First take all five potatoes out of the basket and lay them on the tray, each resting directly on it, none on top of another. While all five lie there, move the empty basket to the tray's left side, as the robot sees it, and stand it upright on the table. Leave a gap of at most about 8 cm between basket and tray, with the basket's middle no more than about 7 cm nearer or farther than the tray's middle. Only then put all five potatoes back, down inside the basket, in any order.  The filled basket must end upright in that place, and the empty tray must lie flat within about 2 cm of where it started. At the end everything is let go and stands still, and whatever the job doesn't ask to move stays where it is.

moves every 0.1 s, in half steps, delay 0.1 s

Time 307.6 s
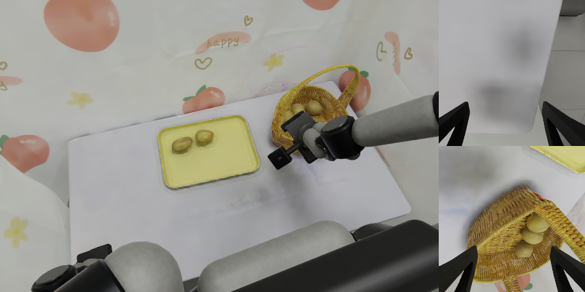C562 R557669345498589546436464568073e596558289 L432693260500600500533499406069e427570210

R604522536503486491500
R573524565506486487500e509520518
R547528578506490487500e497526546
R520544589501496484500
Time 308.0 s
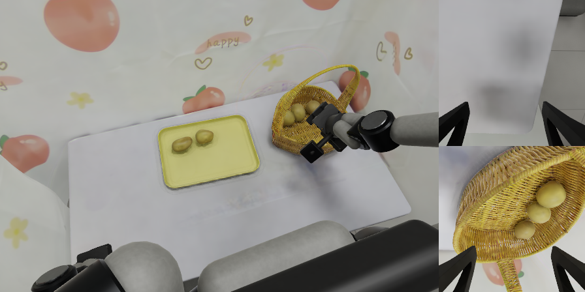C562 R573672358501587550427467560073e602564286 L432693260500600500533499406069e427570210

R502556598496500480500
R485546592496502482500
R493536580497504484500e471546566
R515524543497504490500e495532528
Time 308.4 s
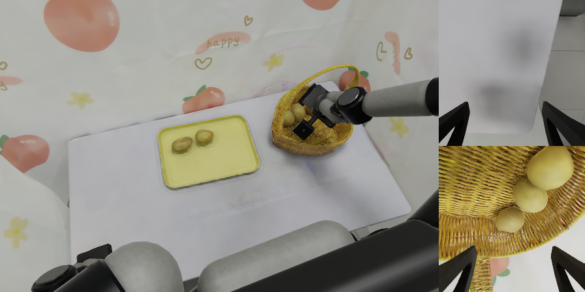C562 R572680378513586549424476561073e596570301 L432693260500600500533499406069e427570210

R538514519498502495500
R530508498
R520504498
R506504496
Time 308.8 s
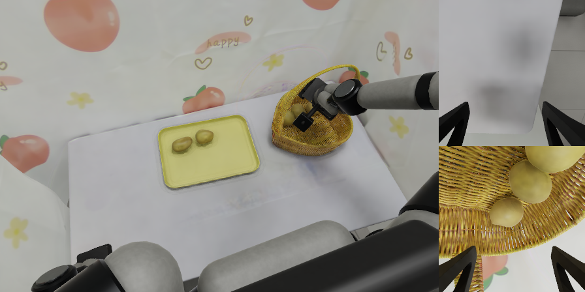C562 R576680382515586549424478562073e596573304 L432693260500600500533499406069e427570210

R504504495
R504504493
R504504495
R504504495
R504504495
R503502497
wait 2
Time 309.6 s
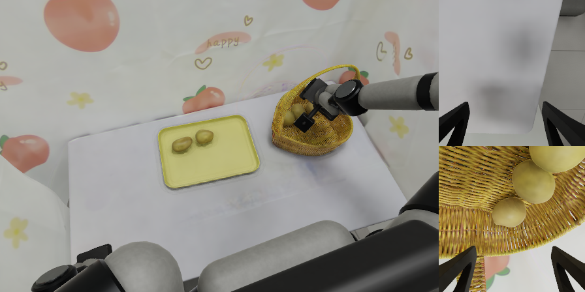C562 R577681381515586548424479562073e596575304 L432693260500600500533499406069e427570210

hold
R511524510504500508500
R522548522506498513500
R526568528501506509495
R508570532498510506495
R485556526495506502500
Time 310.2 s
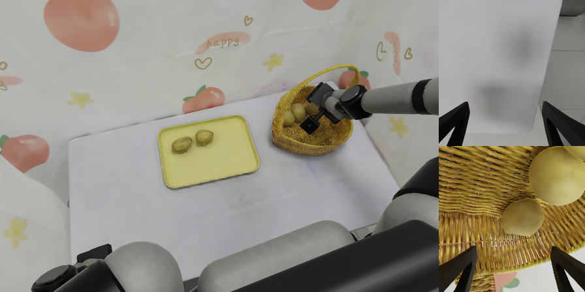C562 R584692387513586550428474564069e595581308 L432693260500600500533499406069e427570210

R478546514494504500500
R490532511494506498500
R495522513
R495516513
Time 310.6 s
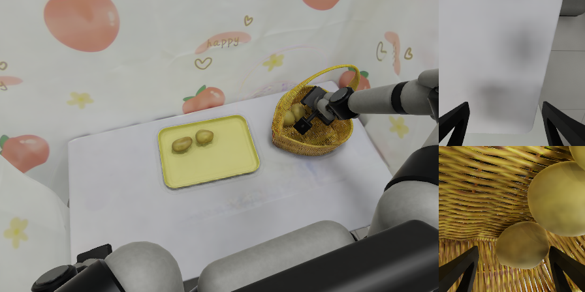C562 R582699389515587547429477566069e592588312 L432693260500600500533499406069e427570210

R494516513
R490512509499500502460
R490506505500500500460
R494504500500500500475
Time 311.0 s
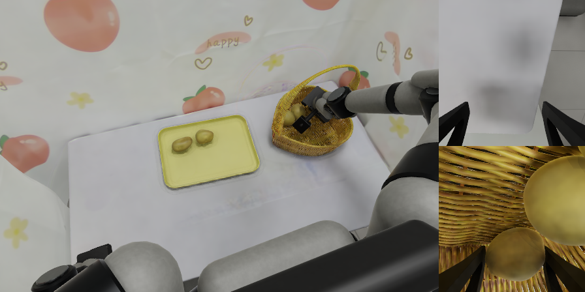C562 R582701390515587547429476567052e591589313 L432693260500600500533499406069e427570210

R491502501499500502478
R492504499499500502478
R493502502500500500478
R494502500
R492504499
R492504499
R492504499
R492502499
R492504499
R492502499
R492504497
R491490495
R493476491499500504490
R495460479500498506490
R505442479504500508490
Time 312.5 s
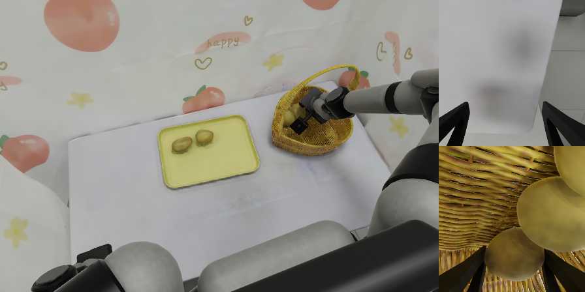C562 R579697387512588546429475566052e593585311 L432693260500600500533499406069e427570210

R512434466503500510490
R502430456504500514490
R494424432504498520490
R489418414505496523490
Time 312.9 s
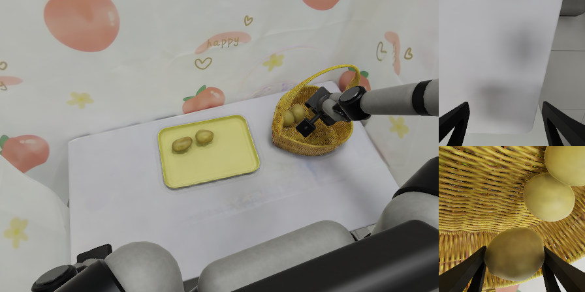C562 R577686374501589546430468564052e600575299 L432693260500600500533499406069e427570210

R473428402504496518490
R456438400506496515490
R429456406506496508490
R417468414508498503490e524498455
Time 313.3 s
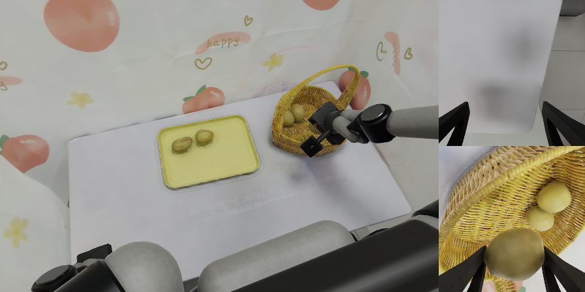C562 R568678354492588546431462561052e606569288 L432693260500600500533499406069e427570210

R408486435506500496490e508514501
R406504447501502496490
R398520476501502492490
R383522496501500492490
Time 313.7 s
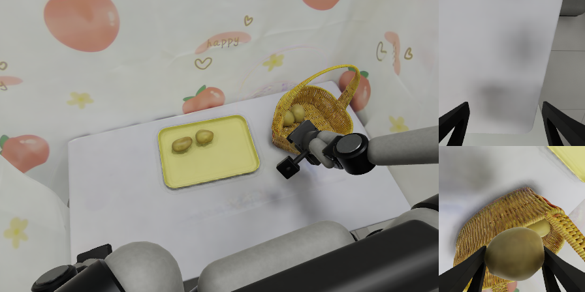C562 R548678345498587549430464562052e601575296 L432693260500600500533499406069e427570210

R371532519499500491490
R374544533496502488490
R384548560498504487490
R393548571498504487490
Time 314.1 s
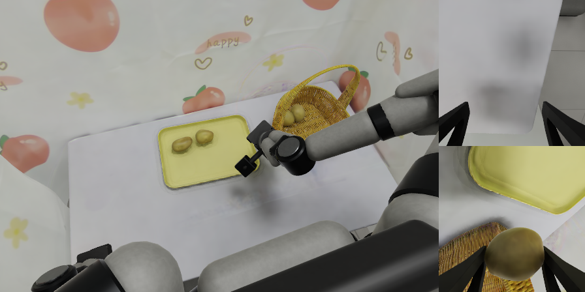C562 R527685352505588548429470563052e586585314 L432693260500600500533499406069e427570210

R412546565497504490490
R425542559498504493490
R446538541498504493490
R457534532
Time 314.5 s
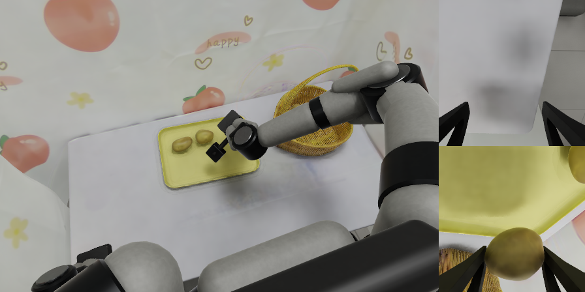C562 R512695365514587547430475567052e569597323 L432693260500600500533499406069e427570210

R469530521e473536505
R483524519501502498490
R493522508
R494516506
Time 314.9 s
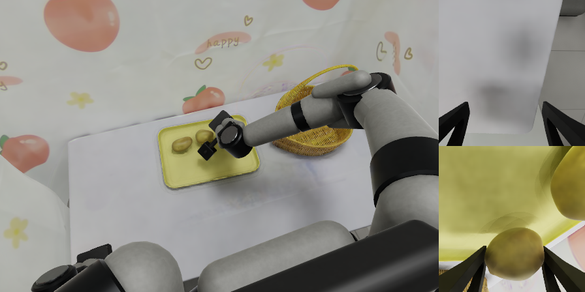C562 R509701367515588546430477567052e564602324 L432693260500600500533499406069e427570210

R494504506502498501516
R497496509502500501516
R497494508502500501514
R499494508
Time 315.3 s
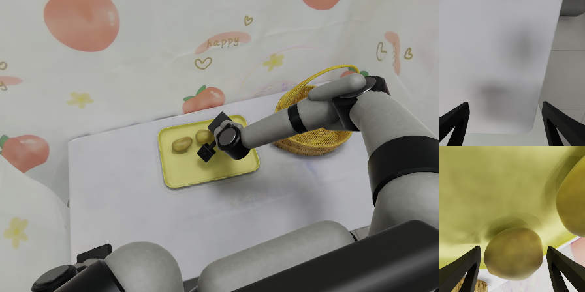C562 R508702367515588546430477567066e563604324 L432693260500600500533499406069e427570210

R500496506
R497496508
R500496506
R501496504
hold
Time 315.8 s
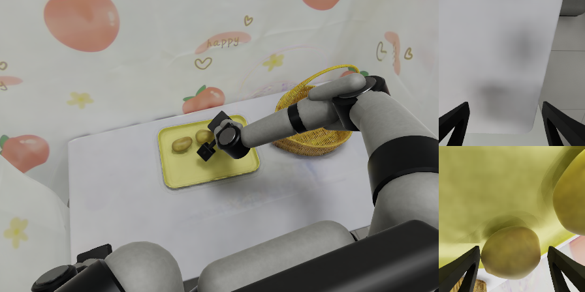C562 R508702368515588546430477567066e563603324 L432693260500600500533499406069e427570210

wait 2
R500486494
R501476485499502502500
R510464472498502506500
R531460466497506508500
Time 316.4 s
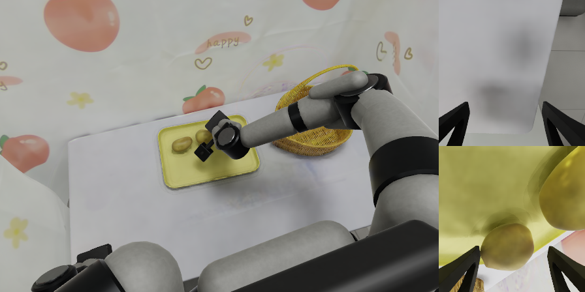C562 R506697364511588546429475566066e566601324 L432693260500600500533499406069e427570210

R548456459497510509500
R558454454496512511500
R578448440493514519500
R596442431492518525500
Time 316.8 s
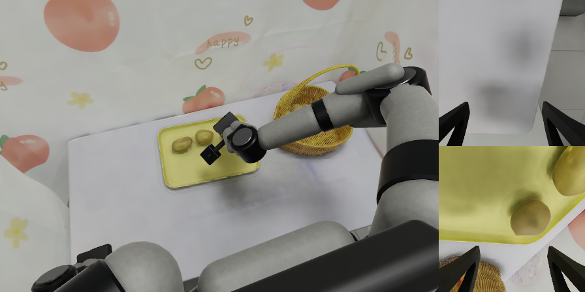C562 R517686352501591542438468571066e583591316 L432693260500600500533499406069e427570210

R615440436488524528500
R621440442488524530500
R628448461487526531500
R632458474484528533500
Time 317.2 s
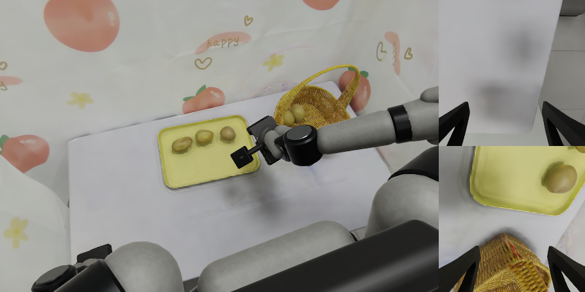C562 R538675341485593534456463582066e605579296 L432693260500600500533499406069e427570210

R630470503486528533500
R625482518485528531500
R620502545486526529500
R611518557483526530500
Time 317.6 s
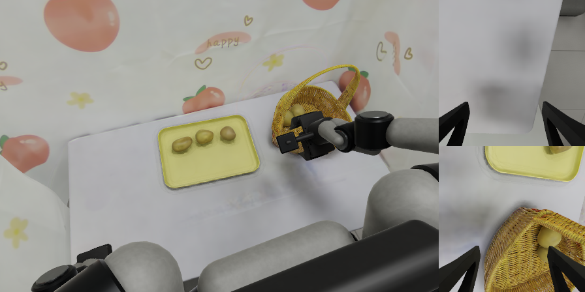C562 R557671345469591528476464590066e613571280 L432693260500600500533499406069e427570210

R594536572481524531505
R574548580481522531505
R537556576483518526500
R506556563483514524500
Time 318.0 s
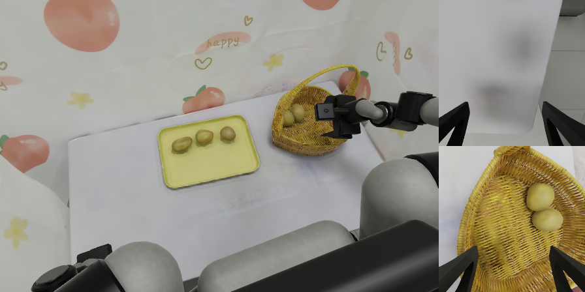C562 R575678363457586527499470595070e612575286 L432693260500600500533499406069e427570210

R468546550487510521500
R448538546488510517500
R442526529489510513500
R440518520493508508500
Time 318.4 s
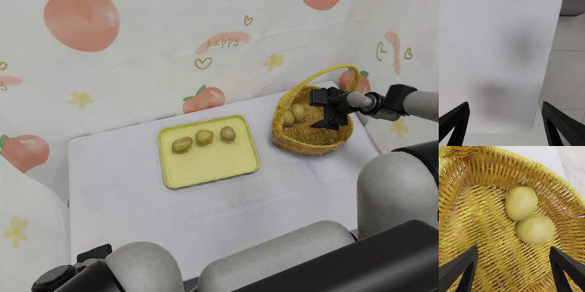C562 R565684373447581524509478597070e610585297 L432693260500600500533499406069e427570210

R480504514494506504500
R511492517
R522494510
R511500499
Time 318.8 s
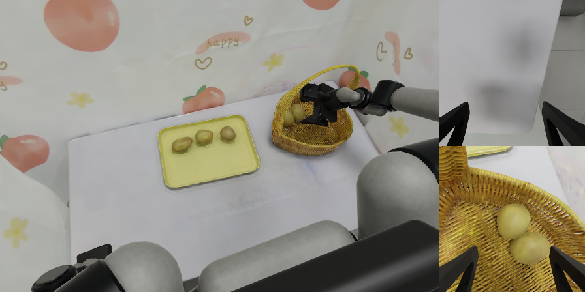C562 R565684376446581524511479597070e609587299 L432693260500600500533499406069e427570210

R502504494
R502504494
R502504494
R502502494
R501502496
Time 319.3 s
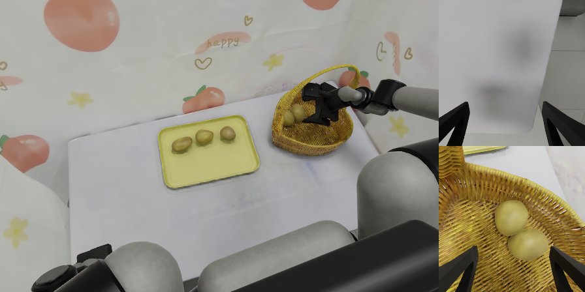C562 R565684376446581524512479597070e609587299 L432693260500600500533499406069e427570210

hold
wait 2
R485522506504500508500
R468544512510500514500
R454554516508494513495
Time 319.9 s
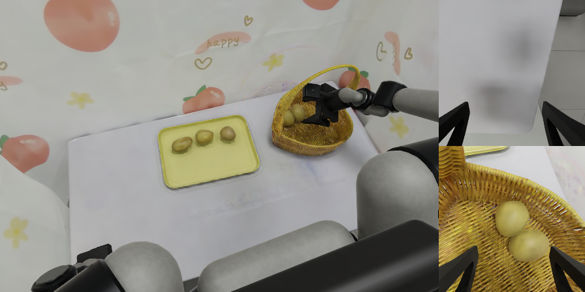C562 R565687377443578527514477596070e608590301 L432693260500600500533499406069e427570210

R434546513504486514495
R452534515501486503500
R477534507500488494500
R490528503501492492500
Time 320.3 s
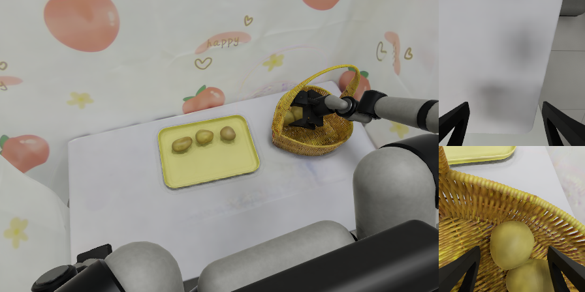C562 R556696379438576522505476597066e605599306 L432693260500600500533499406069e427570210

R494524504500496494500
R490520505
R487518508
R490512505501500498464
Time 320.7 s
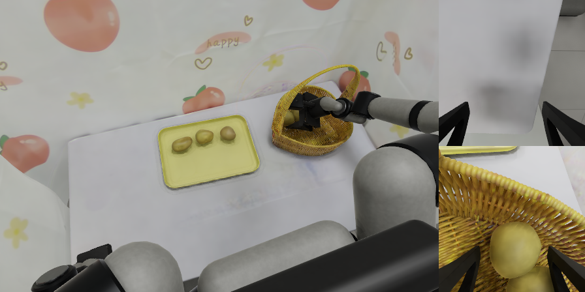C562 R555699379439577521504476597066e604601307 L432693260500600500533499406069e427570210

R495506502501500498464
R497506501501500496478
R496506499501498498481
R498506499499498497481
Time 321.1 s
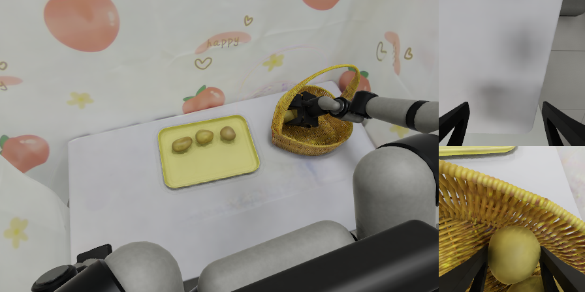C562 R554698380440577522504476597049e603601308 L432693260500600500533499406069e427570210

R496506499499498497481
R498506499
R498506499
R496506499
R496506499
R498506499
R498506499
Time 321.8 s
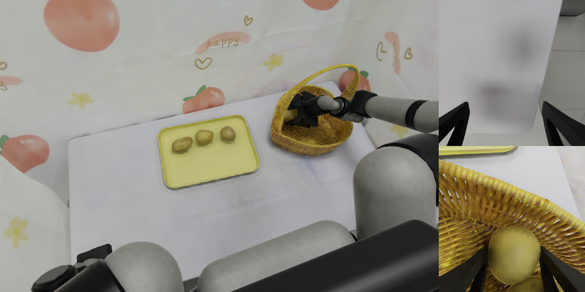C562 R554698380440577522504476597049e604600307 L432693260500600500533499406069e427570210

R498504499
R498504499
R504492495500502500490
R508476494501502503490
R517464487500506506490
R527452488502510511490
R529446491504514514490
R526450486504514514490
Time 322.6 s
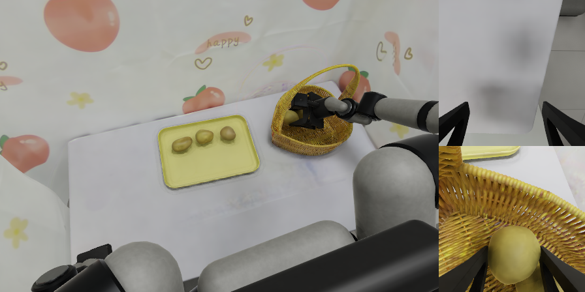C562 R558693376437574524511478597049e607596303 L432693260500600500533499406069e427570210

R527450476504516518490
R531444471505520521490
R533438452505524523490
R530436436505528523490
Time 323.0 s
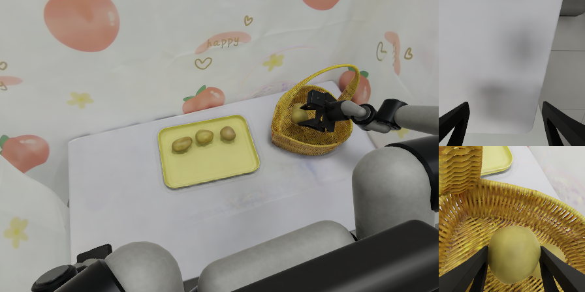C562 R563683369431564534526478594049e611588296 L432693260500600500533499406069e427570210

R505444425506524515490
R481446426506518508490
R443458427506508500490
R425474430506504494490
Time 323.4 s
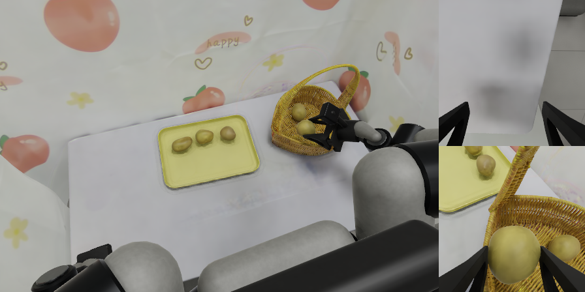C562 R557675350432559543539479590049e614579287 L432693260500600500533499406069e427570210

R394490440505494491490
R377500453504488489490
R362510471502484488490
R345514476501478492490
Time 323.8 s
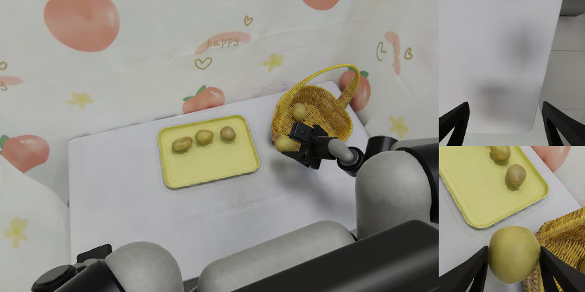C562 R538678341436566540532475592049e612581289 L432693260500600500533499406069e427570210

R348524486499476489490
R345522495501476490490
R345524502500476494490
R349534501496476492490e426602578
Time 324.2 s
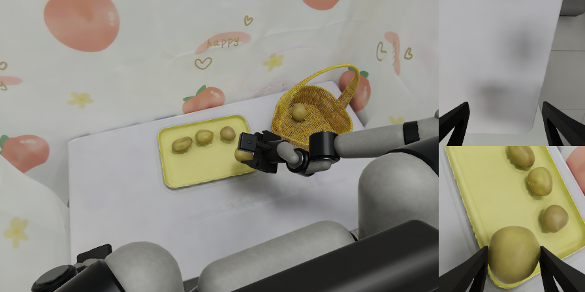C562 R509684339436572529514474596049e603596305 L432693260500600500533499406069e427570210

R372540504497478490490e426598561
R382542493496480494490
R413542495498484495490
R429532503499488497490
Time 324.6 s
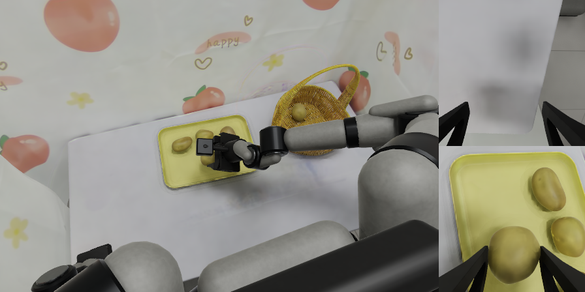C562 R487694339439577518499476597049e590611315 L432693260500600500533499406069e427570210

R452522505501492498490
R466520507
R482520502
R490518503
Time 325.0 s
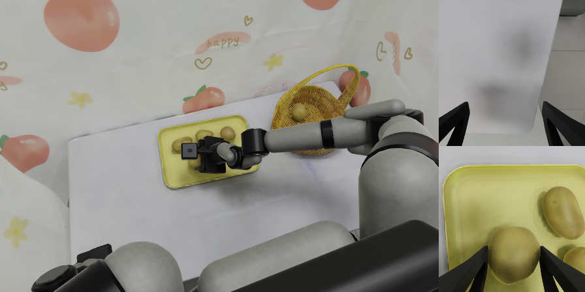C562 R481699340439578517496476597049e582617318 L432693260500600500533499406069e427570210

R492506504499498502516
R497502503500498500516
R499502502500500500514
R497498501
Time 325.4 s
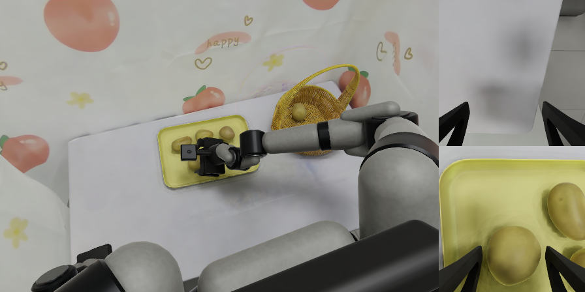C562 R481700340440578516495476597063e582618318 L432693260500600500533499406069e427570210

R497496501
R497496501
R497496501
R497498501
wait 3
R509488499
R518476496499502502500
R540468495497508503500
